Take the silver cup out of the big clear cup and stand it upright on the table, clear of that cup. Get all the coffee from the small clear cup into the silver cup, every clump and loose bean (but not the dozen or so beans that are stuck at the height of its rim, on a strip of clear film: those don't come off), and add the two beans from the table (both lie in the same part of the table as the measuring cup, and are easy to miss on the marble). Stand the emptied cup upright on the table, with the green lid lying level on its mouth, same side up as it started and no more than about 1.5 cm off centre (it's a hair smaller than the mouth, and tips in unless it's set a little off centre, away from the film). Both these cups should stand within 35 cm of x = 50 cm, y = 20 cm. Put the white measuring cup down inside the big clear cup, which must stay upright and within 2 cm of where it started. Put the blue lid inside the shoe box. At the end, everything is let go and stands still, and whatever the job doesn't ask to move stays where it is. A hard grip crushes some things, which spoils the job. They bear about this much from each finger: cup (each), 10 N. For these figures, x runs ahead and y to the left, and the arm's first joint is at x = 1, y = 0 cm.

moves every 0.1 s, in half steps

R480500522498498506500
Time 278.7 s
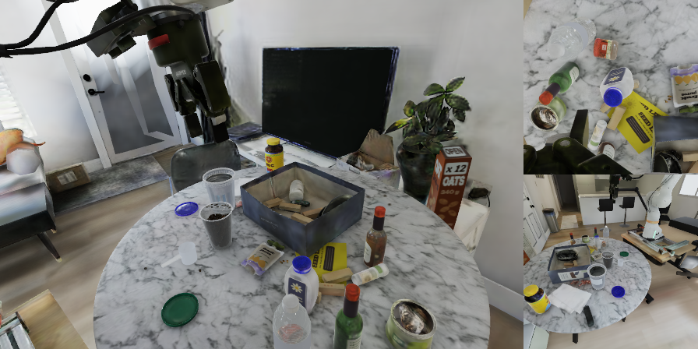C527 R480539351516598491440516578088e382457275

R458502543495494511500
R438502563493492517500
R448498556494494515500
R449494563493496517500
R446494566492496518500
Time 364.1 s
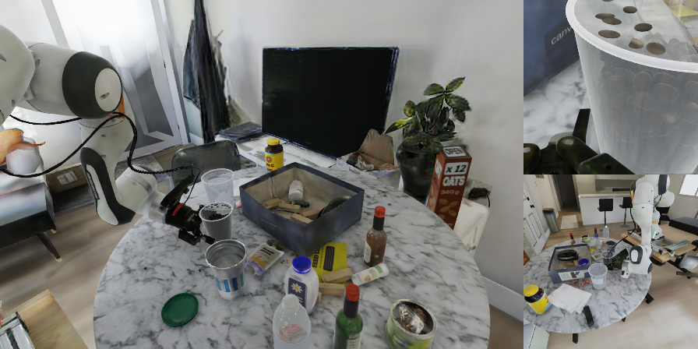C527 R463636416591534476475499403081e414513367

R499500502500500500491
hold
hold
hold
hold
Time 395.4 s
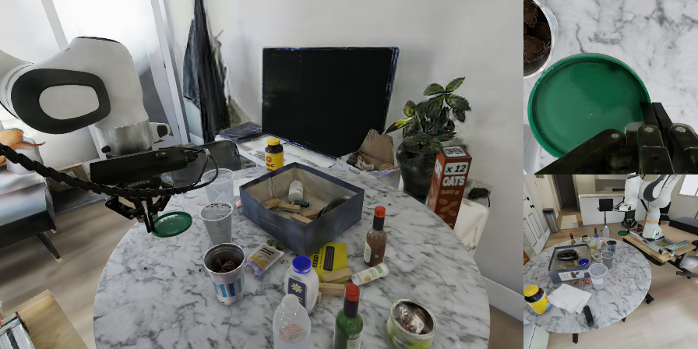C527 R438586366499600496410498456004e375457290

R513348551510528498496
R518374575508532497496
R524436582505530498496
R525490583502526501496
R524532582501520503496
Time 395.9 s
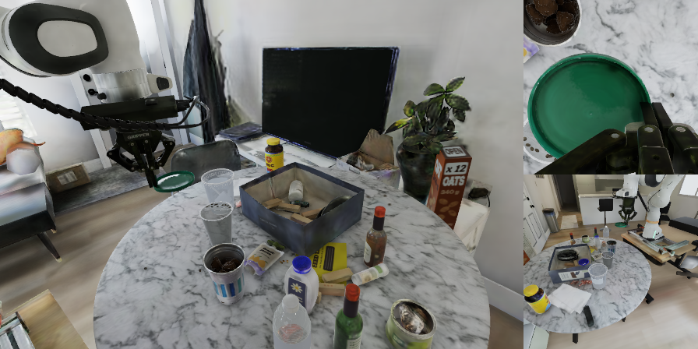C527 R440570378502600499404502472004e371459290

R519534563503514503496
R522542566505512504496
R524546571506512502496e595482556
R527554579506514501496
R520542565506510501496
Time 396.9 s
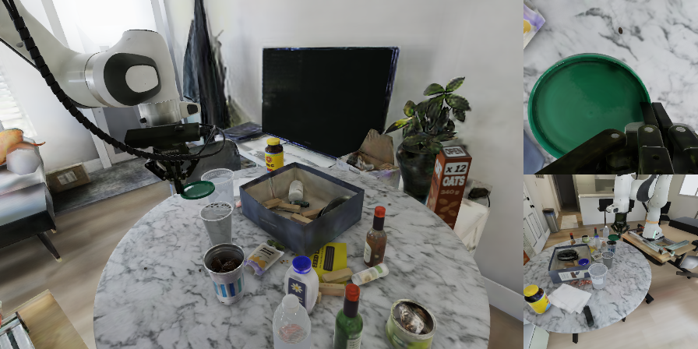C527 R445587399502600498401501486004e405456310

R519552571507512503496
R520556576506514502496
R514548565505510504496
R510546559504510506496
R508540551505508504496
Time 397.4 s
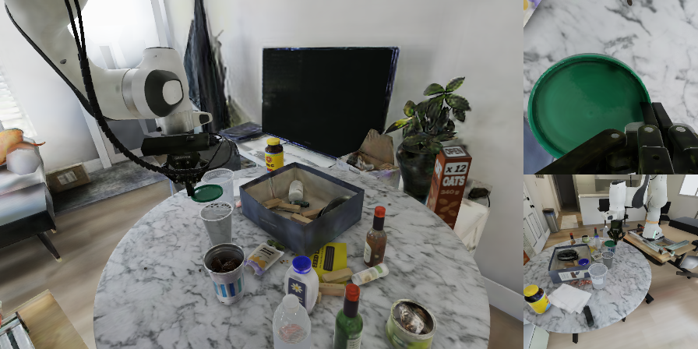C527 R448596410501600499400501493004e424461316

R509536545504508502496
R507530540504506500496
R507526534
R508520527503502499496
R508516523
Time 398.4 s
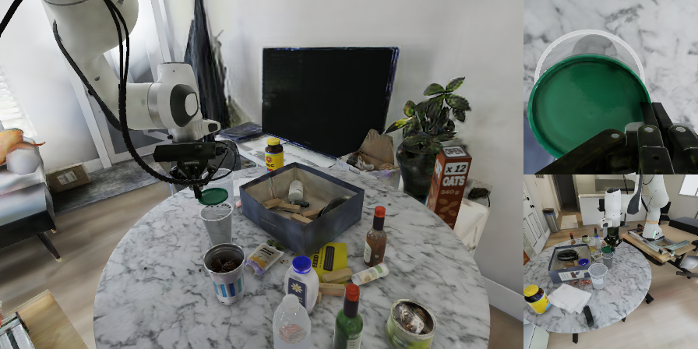C527 R449603419499600500400499499004e435469323

R506502502
R506500502
R506498501
R504498502
R503496499
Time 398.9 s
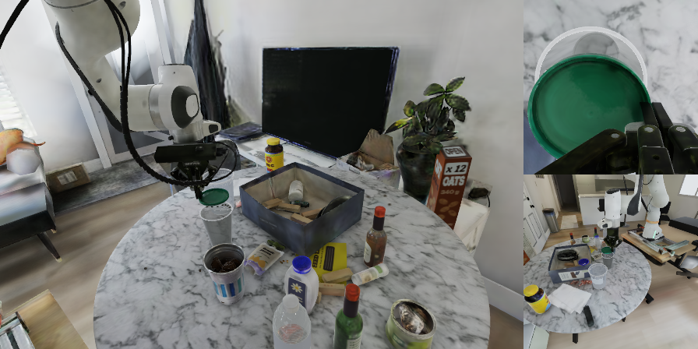C527 R449604419499600500400499499004e435469324

R503494497
R504494495
R502494494
R501494494
R499496493
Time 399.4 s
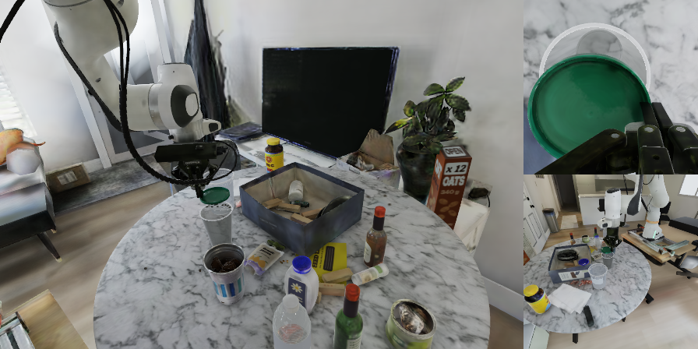C527 R450603420501600501400501499004e434469324

R497500492
R497502492
R496502494
R497502497
hold
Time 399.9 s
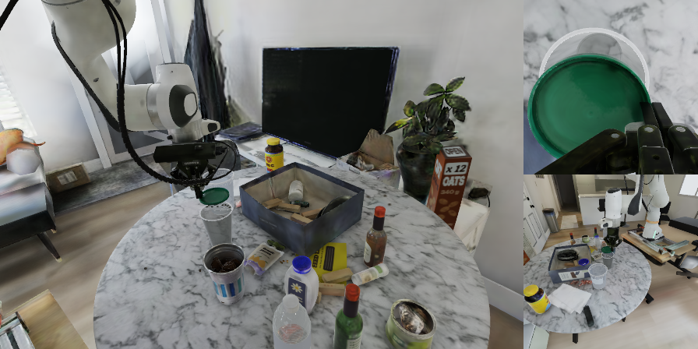C527 R450603419501600500400501499004e434469323

hold
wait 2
R499514491
R499526482
R499532478
R498536480
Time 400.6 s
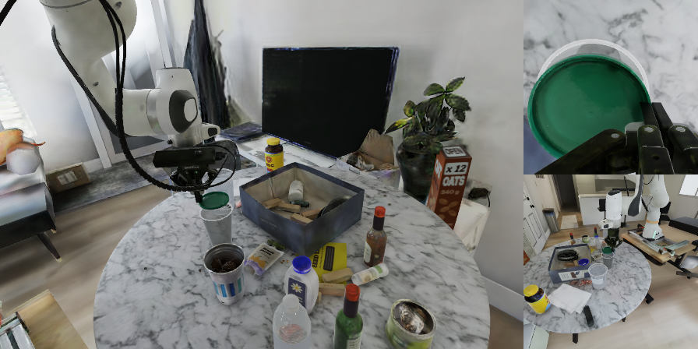C527 R450606416500600500400500499004e434469323

R499532487
R499530493
R498524499
R498524504
R497528507
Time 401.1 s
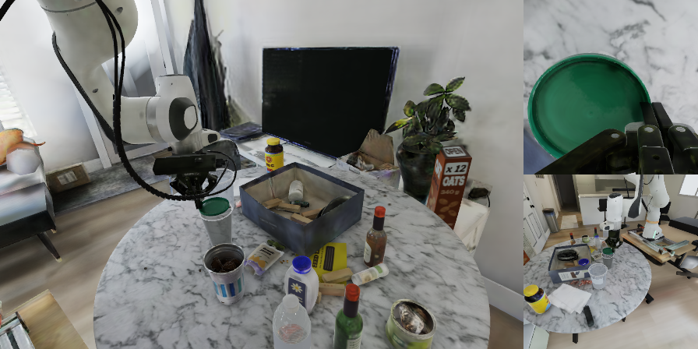C527 R450609414501600500400501498004e434469323

R496526509
R496528509
R496530509
R498526510
R497522512
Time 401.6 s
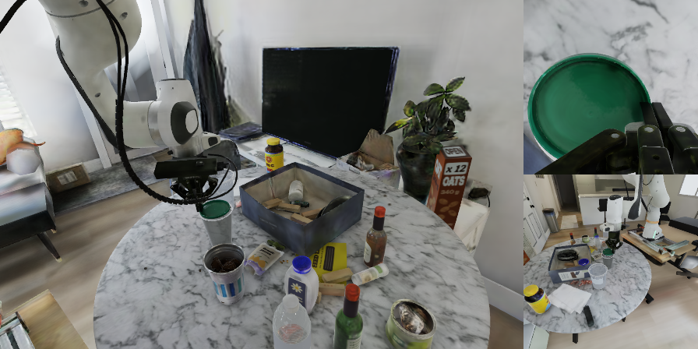C527 R450611413501600500400501497004e435470324

R497518512
R497516512
R497516512
R497516512
R497514512
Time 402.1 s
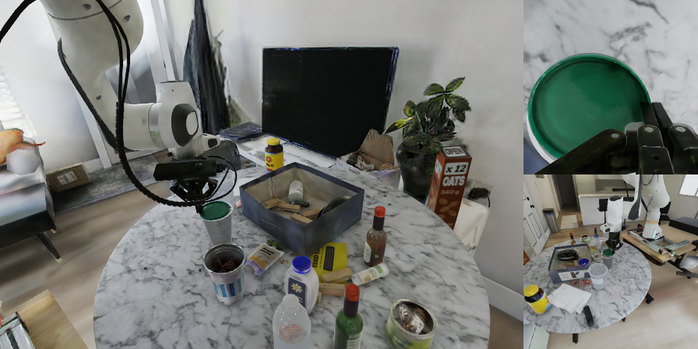C527 R449612414501600500400501498004e436470325

R499510513
R502504512
R503500508
R503498503
hold
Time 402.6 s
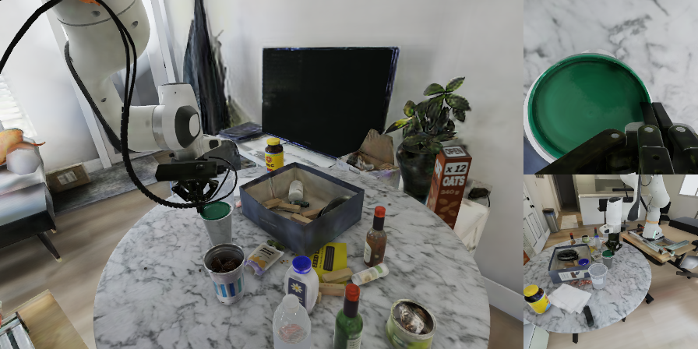C527 R450613415500600501400500499004e437472326

R500498496
R500498496
R500498496
R500498496
R500498496
R500498496
R500498496
R500498496
R500498496497500501520
R500498496497500501520
R499498497498500499518
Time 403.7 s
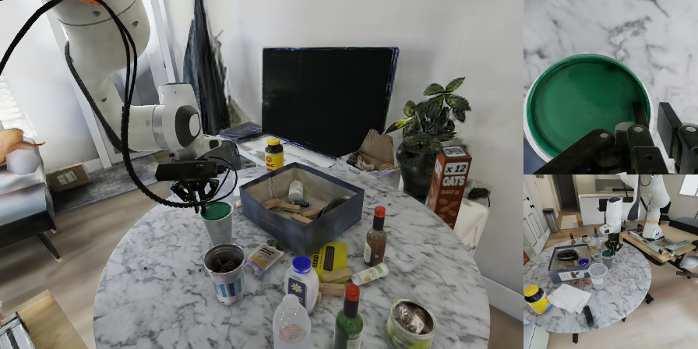C527 R450613415500600500400500499019e437472326

R499498497500500500508
hold
hold
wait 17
R499478502
R499456502
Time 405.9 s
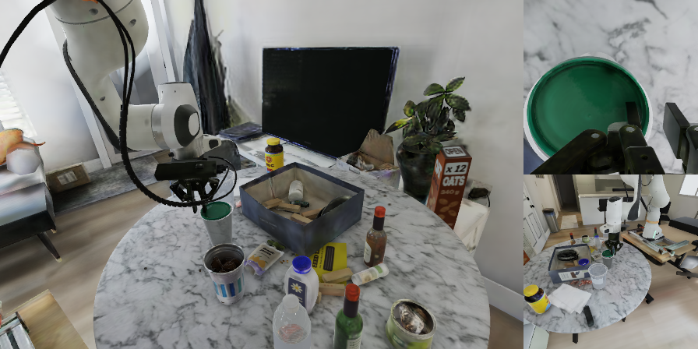C527 R449612415500600500400500500024e436471325

R499436502
R502424496
R475446476
R448472458494496498500
R433494449494496499500
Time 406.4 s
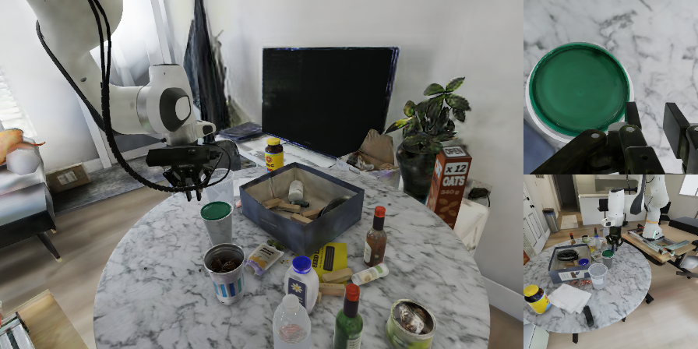C527 R445603414500600502400500500024e430466321

R427520447494496499500
R431536453
R438544462
R440556468
R442562473
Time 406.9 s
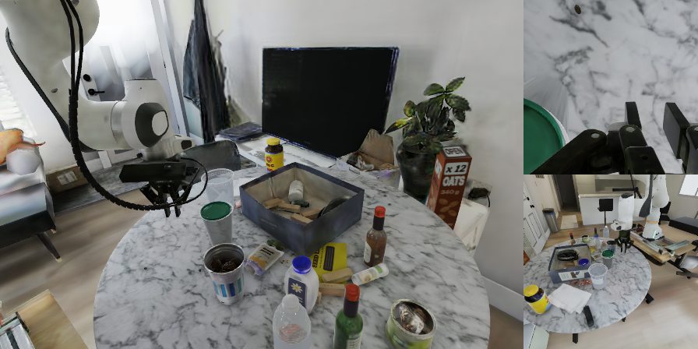C527 R432610405499600499400499498024e426464321

R449564478
R445570481
R443576482
R442578484
R440582483
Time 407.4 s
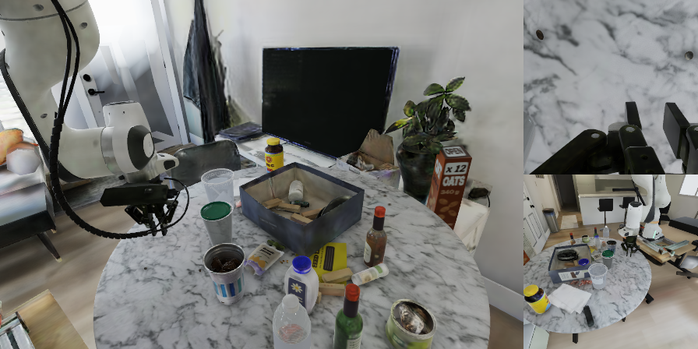C527 R423620399501600499400501498024e426466325

R440582483
R444578484
R458562491
R464554493
R471548496
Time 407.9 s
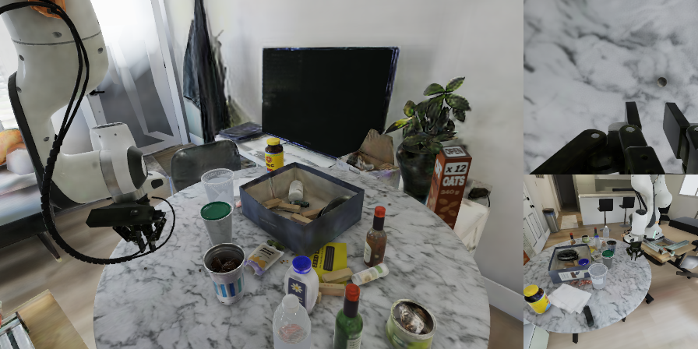C527 R414630395500600499400500498024e427471332

R473546497
R473544497
R477540499
R480538500
R482536501
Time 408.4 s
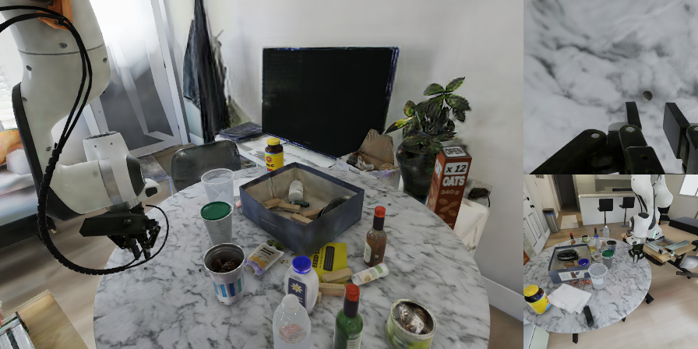C527 R410634393500600500400500499024e426473336

R484534502
R484534502
R488532503
R491528505
R495524507
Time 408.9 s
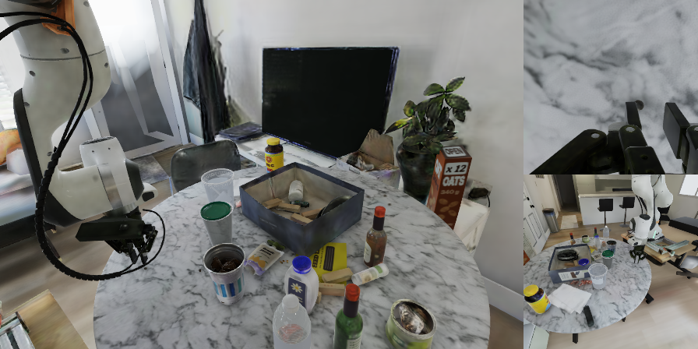C527 R408636392500600500400500499024e425474338

R496522509
R498522510
R498520510
R498516510
R499510508
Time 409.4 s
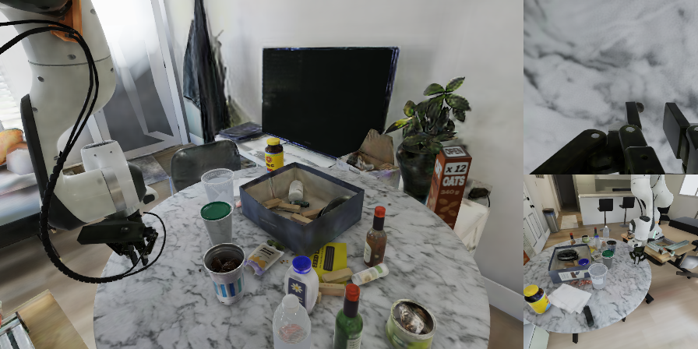C527 R408639392500600500400500498024e426476340

R500504504
hold
R500496500
R501494498
R501494498
R501494498
R501494498
R501494498
R501494498
R501494498
R501504498
R500514500
R502520501
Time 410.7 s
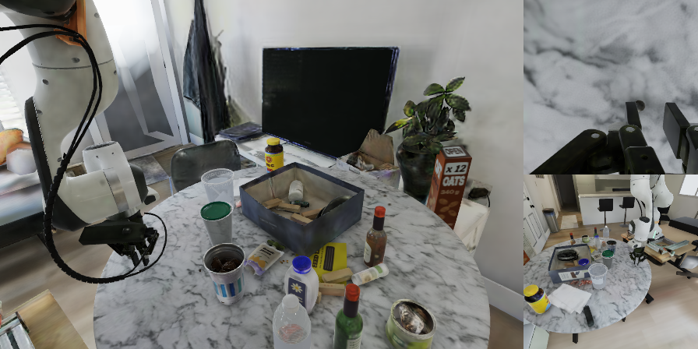C527 R408640393500600500400500498024e426477341

R501526503
R499524502
R498528504
R498530506
R498532506
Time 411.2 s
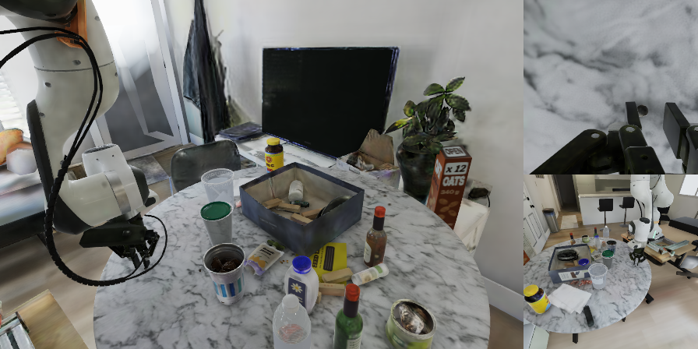C527 R408641393501600500400501498024e425478343

R498534506
R498530506
R498526506
R498520506
R500518504
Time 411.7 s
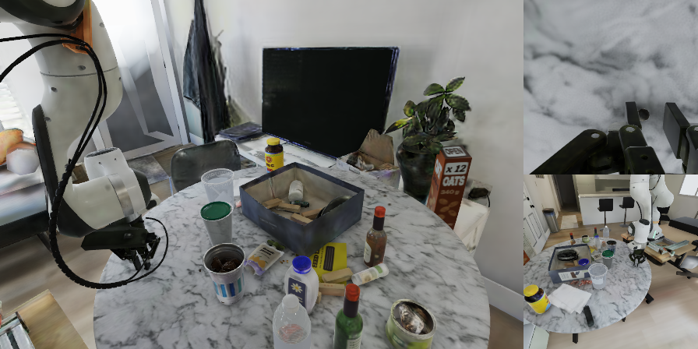C527 R408643393501600500400501498024e425480345

R498516504
R499512502
R499506502
hold
hold
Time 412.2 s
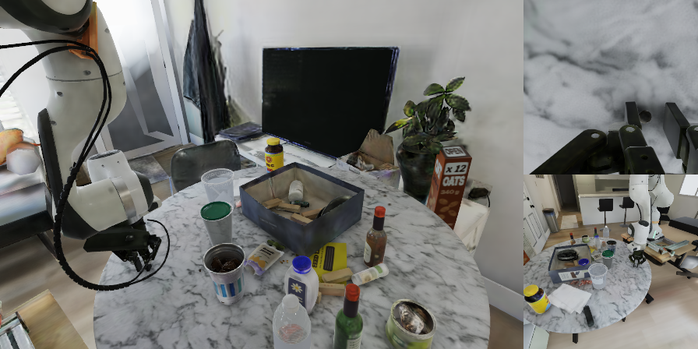C527 R408645393500600500400500498024e426481346

hold
hold
R499500497500500500476
R499500497500500500476
R499500497500500500479
R497500497500500500490
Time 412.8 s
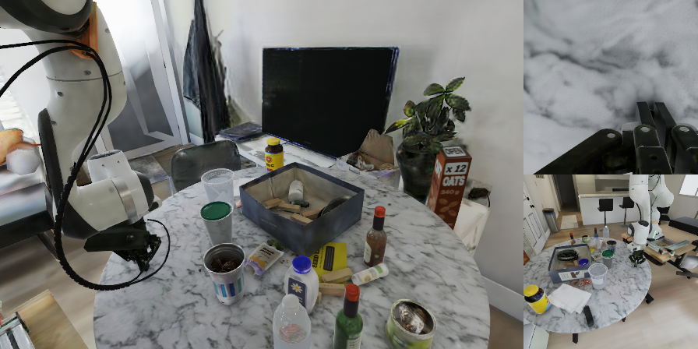C527 R408645394500600500400500498008e426481346

R497500497500500500492
R497500497500500500492
R497500497500500500492
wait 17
R497490497
R497480497
R497470497
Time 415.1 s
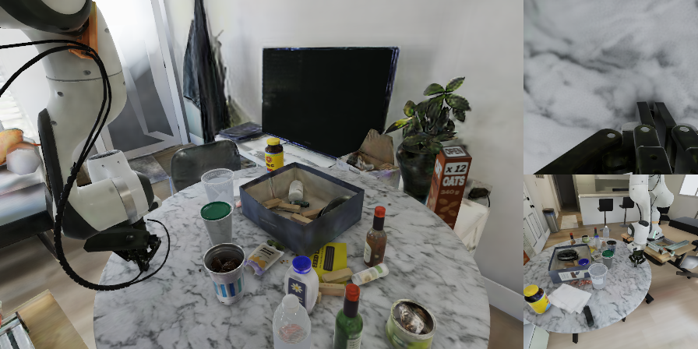C527 R408645394500600500400500498008e426481345

R497460497
R538436484
R579412464
R617394446
R600410445496498494492
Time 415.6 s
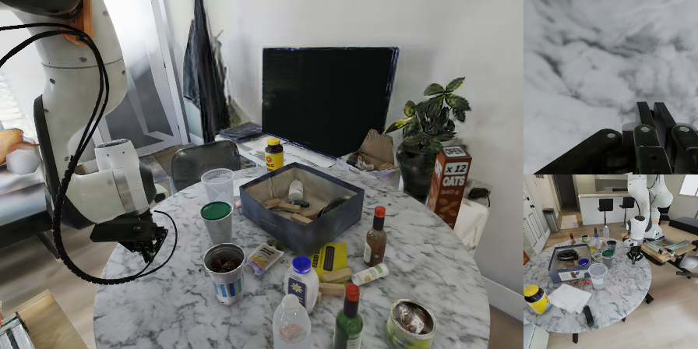C527 R415637394497600503400497500008e430476338

R602408435494498493492
R596408428493496495492
R606400426492496494492
R622394420492496492492
R593420427492494492492
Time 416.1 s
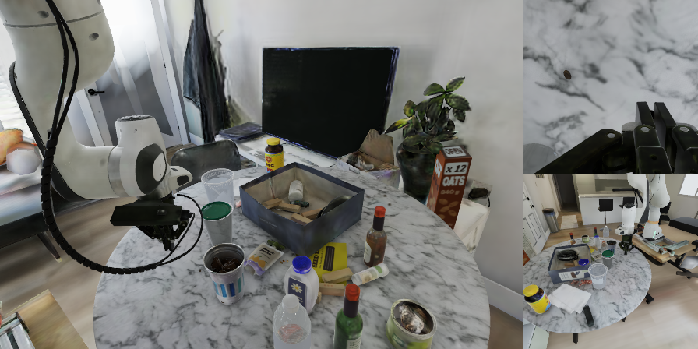C527 R435622389497600504400497501008e429466321

R590420421491494492492
R589420419490494493492
R604412416489494495492
R608426416490494493492
R601446417490494493492
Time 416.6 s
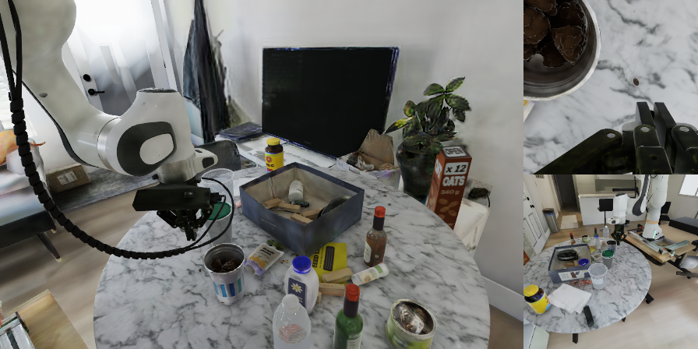C527 R454609381499600504400499501008e419458311

R584466425491494496492
R557480439492496499492
R548494449493496501492
R541500456494496504492
R538504462494496504492
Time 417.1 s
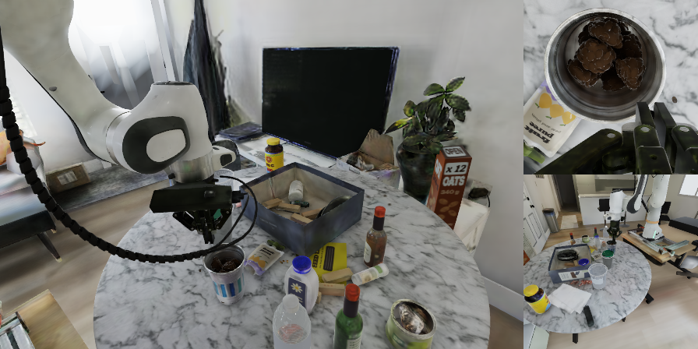C527 R465607374502600503400502501008e417457309

R537506466494496504492
R531510470494494504492
R524510474493494506492
R521510476495496507492
R520508478496496505492
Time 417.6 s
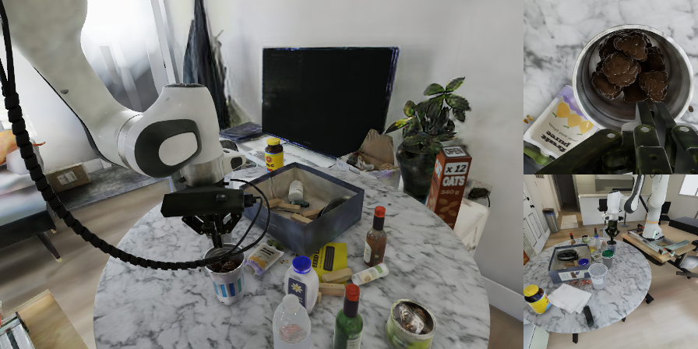C527 R470608372502600502400502501008e420458308

R519508476496496505492
R519508476494494504492
R516506478494494504492
R510504482496496505492
R504502485496496505492
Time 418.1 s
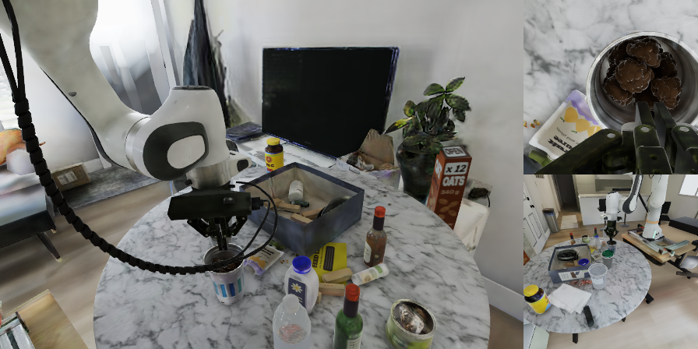C527 R473609371502600502400502500008e423459308

R503500484496496505492
R501500483496496505492
R501500483494496504492
R500500485497496503492
R499498491
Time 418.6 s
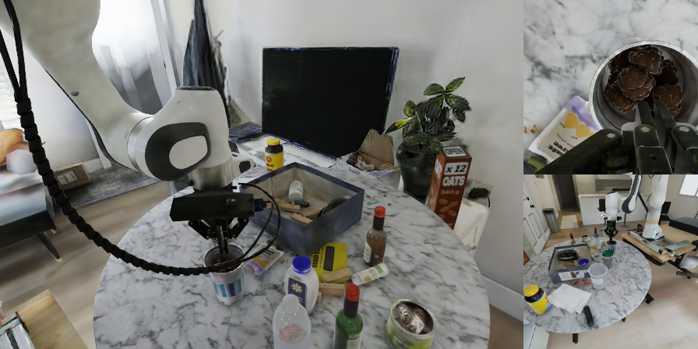C527 R474609369501600501400501499008e423459308

R498498495
R496498498
R495498502
R497498503
hold
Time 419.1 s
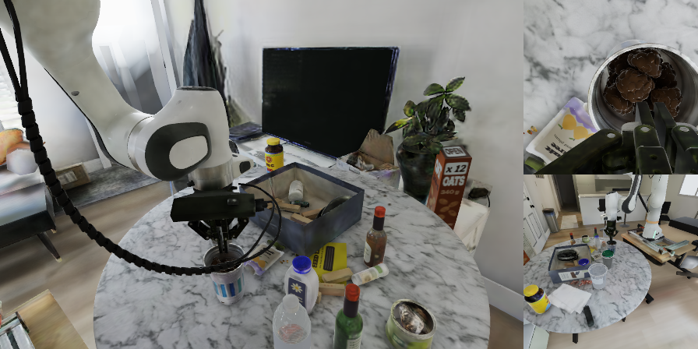C527 R473609369500600500400500498008e423459307

hold
hold
hold
R498506499
R498514499
R497520501
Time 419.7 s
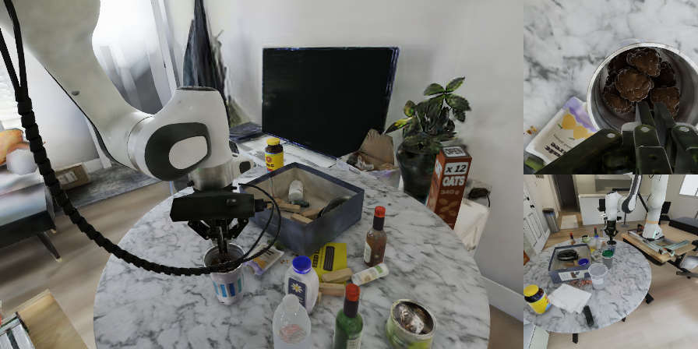C527 R473609369500600501400500498008e424459307

R497520501
R497524501
R499528502
R500530504
R499530508
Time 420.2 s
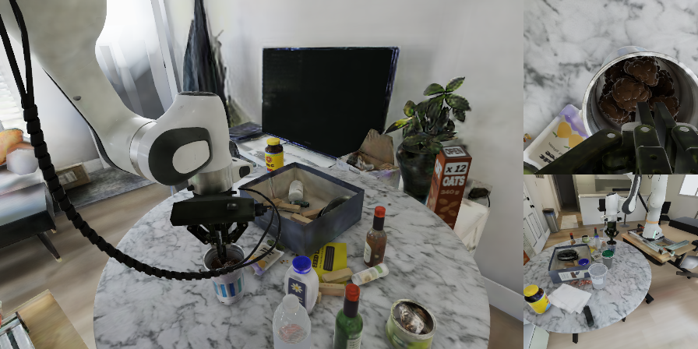C527 R472612368499600499400499497008e426460307

R499524513
R501520513
R503514514503504497516
R503512512503502497516
R503512512503502497515
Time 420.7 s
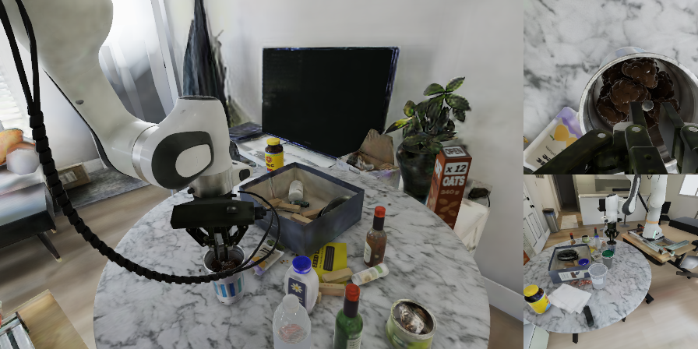C527 R472613368499600499400499498021e428460308

R504512511503502497506
R502510510
R501508507
R500504504
hold
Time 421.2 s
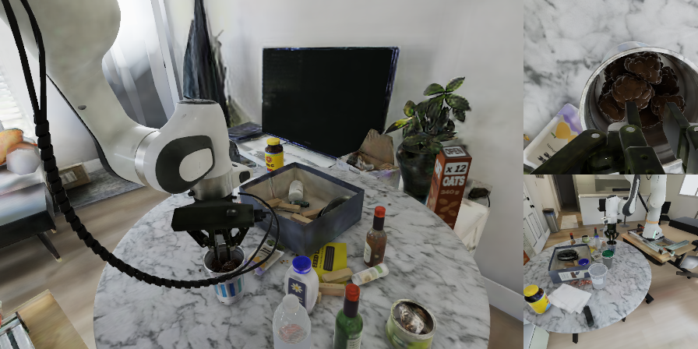C527 R472615369500600500400500498024e430461308

hold
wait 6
R501482498
R501468498
R499454497
R498442495
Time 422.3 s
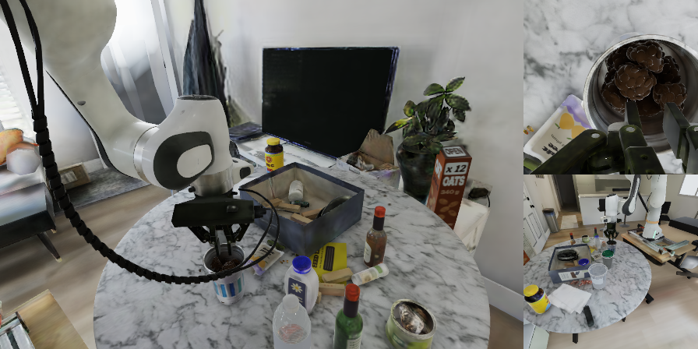C527 R473612371500600502400500500024e428460308

R474448504
R448458519494498499500
R434470526493496501500
R420478533495498502500
R415482535
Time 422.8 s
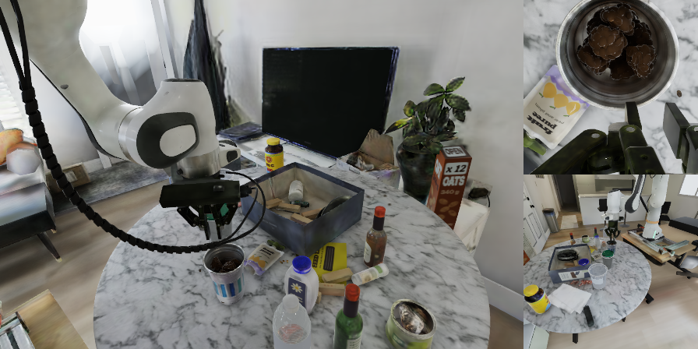C527 R465606379501600503400501497024e420458309

R420486533495502502500
R421502531495504502500
R426520531493504501500
R434528526493502501500
R447556521495502502500
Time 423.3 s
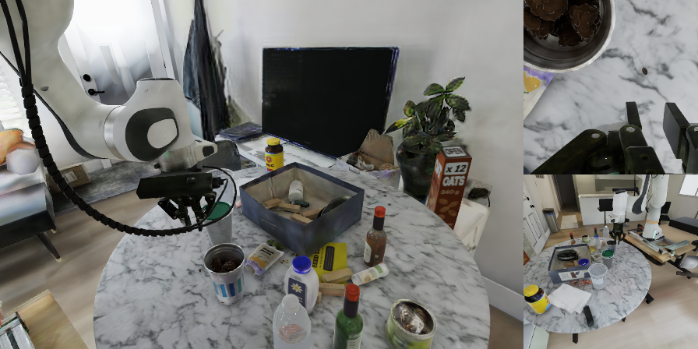C527 R452607386503600501400503497024e419459312

R462578518498502506500
R476586516499502506500
R484600513501504509500
R491604511501504509500
R493598512501502507500
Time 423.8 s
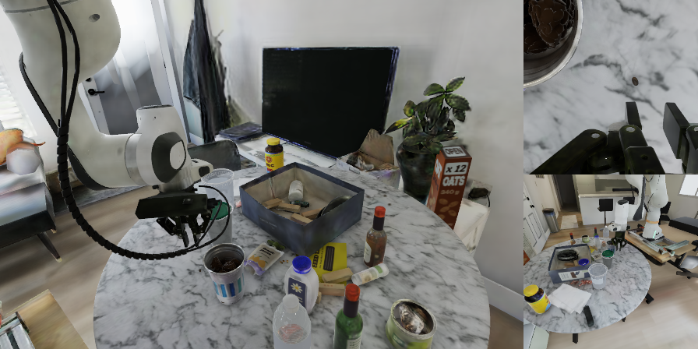C527 R449621387503600500400503498024e432465318

R494574513501502507500
R497562512
R499552513
R502546512
R500542511
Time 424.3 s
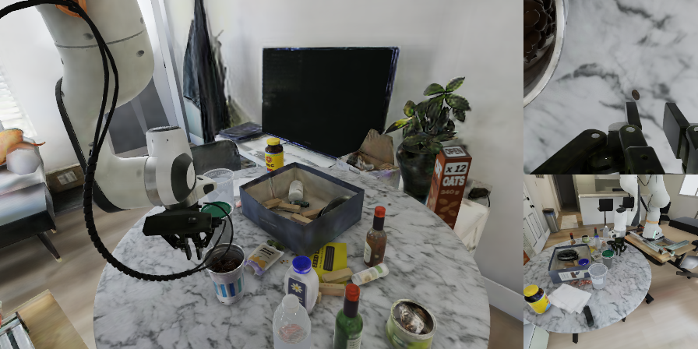C527 R448632388500600500400500498024e440472324

R499538508
R501532509
R501528507
R501526507
R501526507
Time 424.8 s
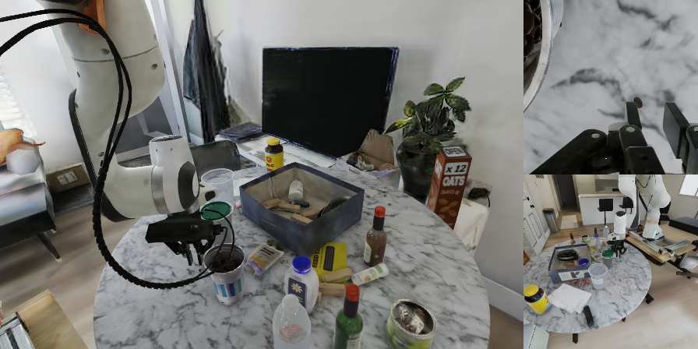C527 R448636388500600500400500498024e442476328

R499524508
R499518508
R499512508
R501508507
R502504505
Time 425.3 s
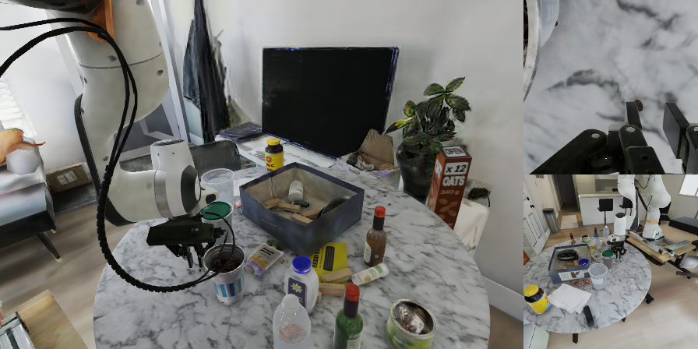C527 R448639388500600500400500498024e443478329

R500504504
R501504503
hold
hold
hold
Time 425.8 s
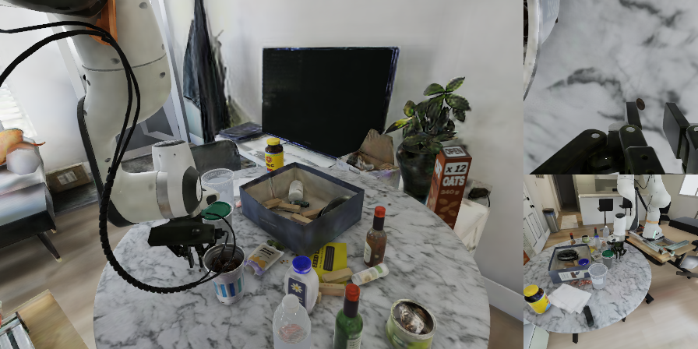C527 R448639389500600500400500499024e443478330

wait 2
R500508500
R500516500
R502522501
R501524503
R501518503
R501518503
